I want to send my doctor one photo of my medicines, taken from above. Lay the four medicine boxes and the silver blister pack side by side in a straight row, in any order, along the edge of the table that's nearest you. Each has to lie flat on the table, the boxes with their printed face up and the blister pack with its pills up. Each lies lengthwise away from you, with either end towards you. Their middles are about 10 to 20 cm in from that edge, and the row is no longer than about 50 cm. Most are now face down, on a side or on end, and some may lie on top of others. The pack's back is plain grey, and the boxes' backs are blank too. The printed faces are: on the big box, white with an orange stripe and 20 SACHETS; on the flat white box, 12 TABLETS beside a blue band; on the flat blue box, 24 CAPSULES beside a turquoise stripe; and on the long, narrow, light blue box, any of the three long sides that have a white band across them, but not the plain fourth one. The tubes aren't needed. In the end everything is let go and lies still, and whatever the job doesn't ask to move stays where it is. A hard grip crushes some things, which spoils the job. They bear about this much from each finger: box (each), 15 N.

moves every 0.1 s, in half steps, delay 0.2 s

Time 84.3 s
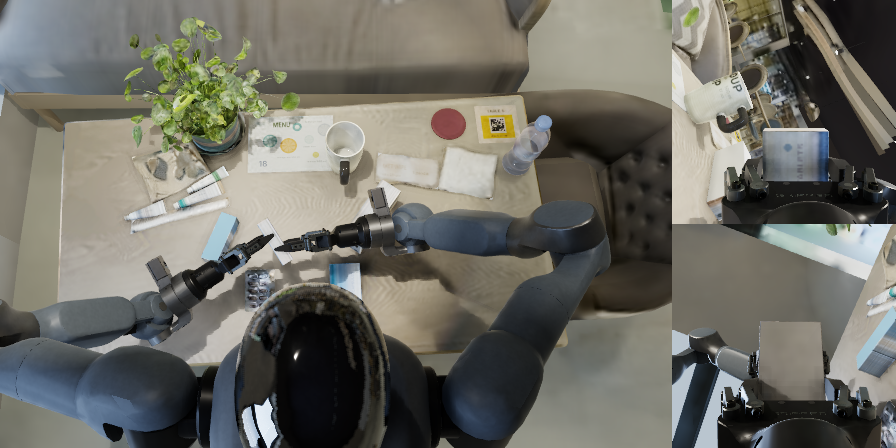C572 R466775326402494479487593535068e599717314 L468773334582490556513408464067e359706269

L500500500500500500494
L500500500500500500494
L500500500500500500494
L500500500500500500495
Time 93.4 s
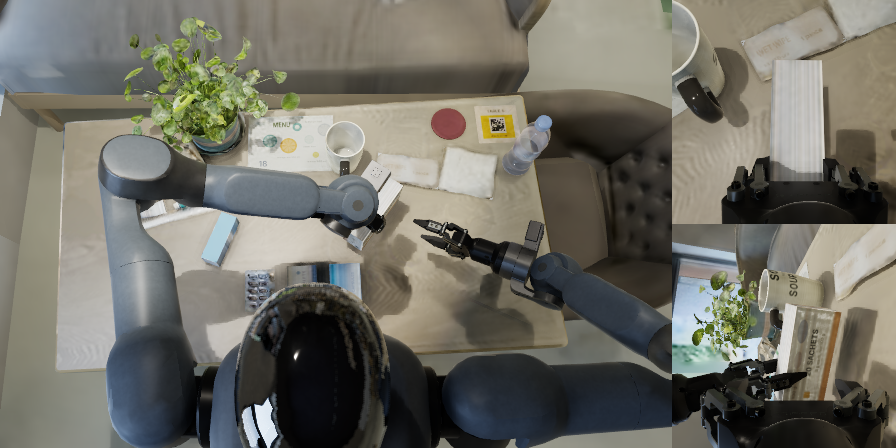C572 R540781341414529542530595495094e634690257 L517795350516596522583500444051e419697332

hold
L505492488498496494500
L511484478497492486500
L518478463495490478500
L522474455493488474500
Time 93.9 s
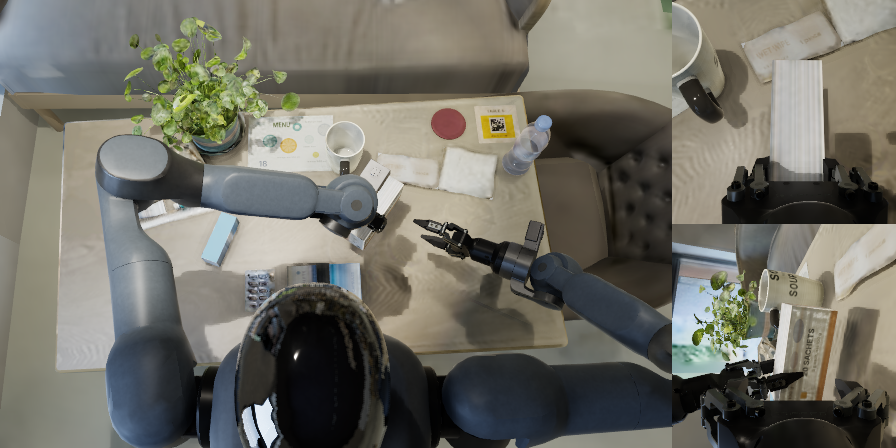C572 R540781341414529542530595495094e634690257 L518794348519596521584495447051e416698331

L522474455493488474500
L522474459493488476500
L517478467495492482500
L513482473497494486500
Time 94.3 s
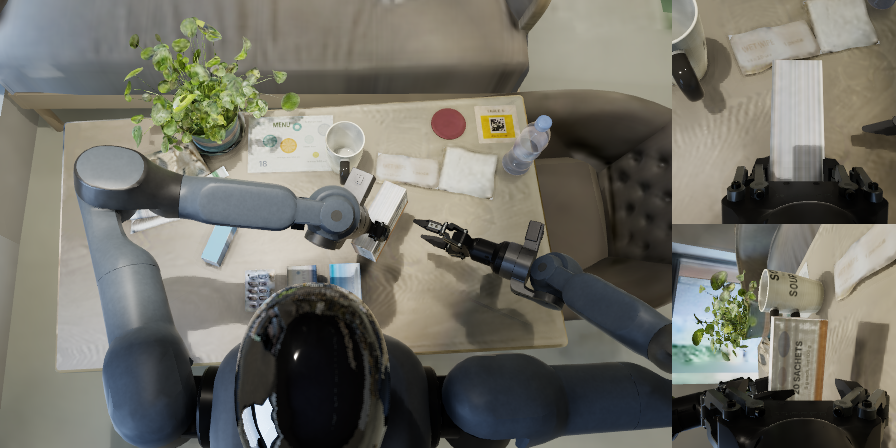C572 R540781341414529542530595495094e634690257 L522789340535592520587477456051e409701328

L509490486498496492500e486518489
L502496494e492514494
hold
hold
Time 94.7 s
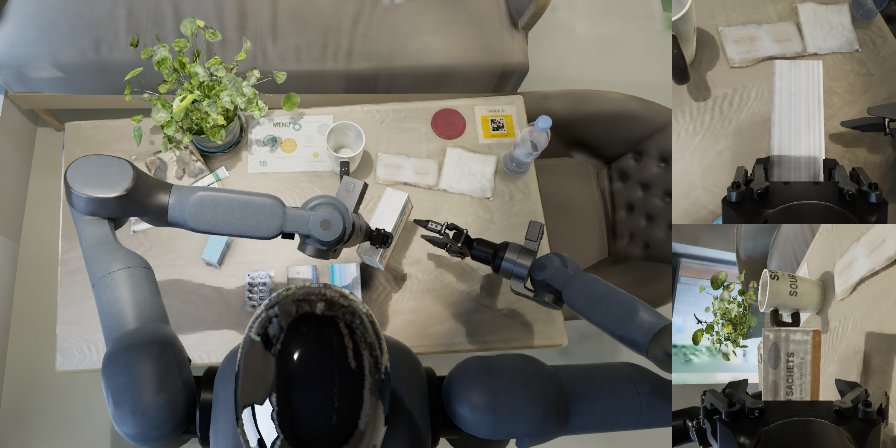C572 R540781341414529542530595495094e634691258 L524787336540590519586471459051e405704326

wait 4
R475510511498500502495
R451520522498502504495
R441522521498500502494
R451522520498498500494
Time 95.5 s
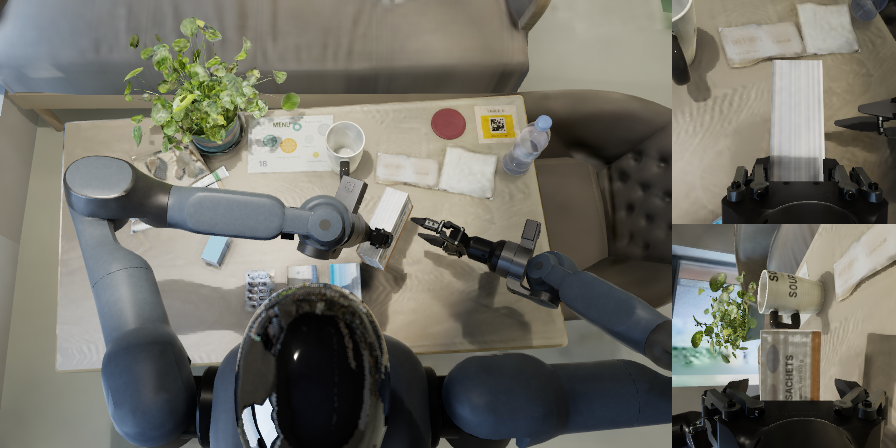C572 R535783343414528542529596494090e634692261 L524787337540590519586471459051e405704326

R461514516500498500494
R471512515500500500494
R479508511500500500495
R484506509
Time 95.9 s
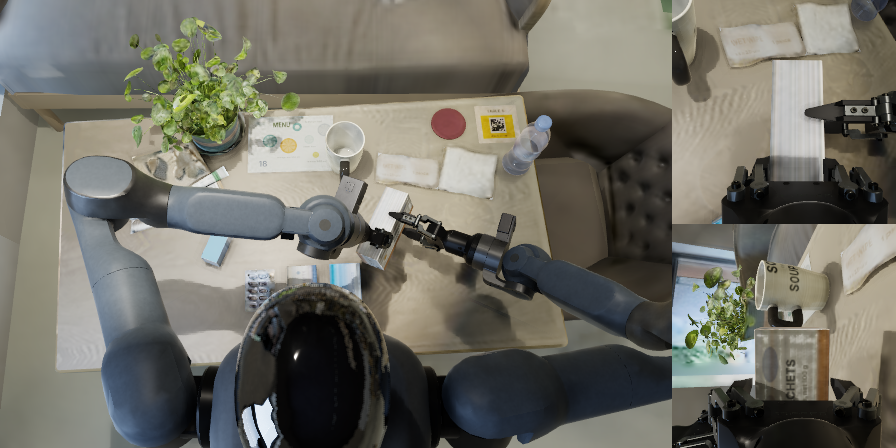C572 R527786347414529542529596493083e632697269 L524787337540590519586471459051e405704326

R494504506500500500494
R498502502500500500494
R502502502500502500494
R500502502500500500494
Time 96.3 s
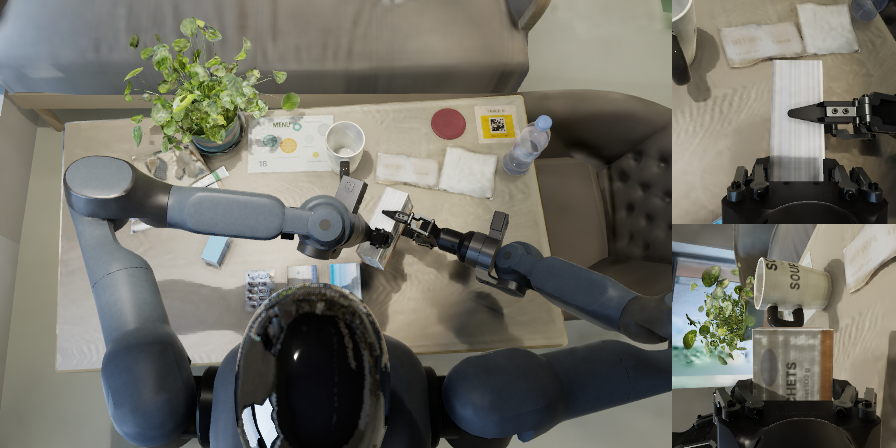C572 R525787347414529541529596494076e631698271 L524787337540590519586471459051e405704326

R500502502500500500494
R500500502500500500494
R500500502500500500494
R500500502500500500507
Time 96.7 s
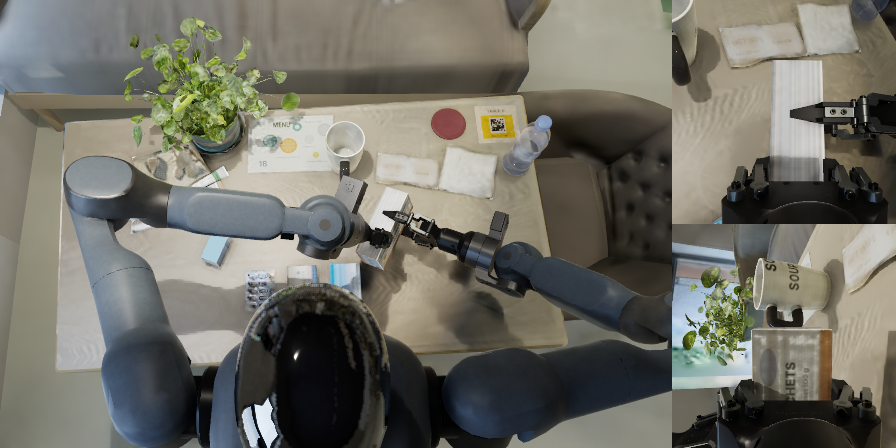C572 R525787348414529542528596493072e631698271 L524787337540590519586471459051e405704326

hold
hold
hold
hold
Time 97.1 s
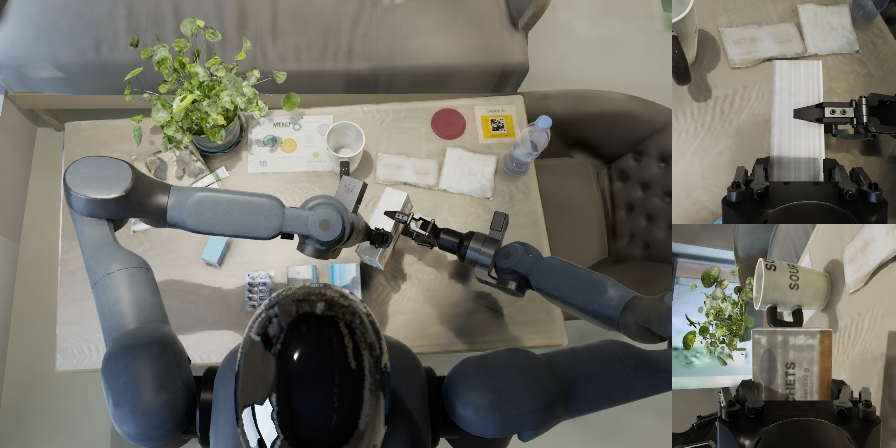C572 R525787348414529541528596493072e631698271 L524787337540590519586471459051e405704326

hold
R500500500500500500506 L502500498500500500527
L502500498500500500527
L500500500500500500519
L498502502500500500505
hold
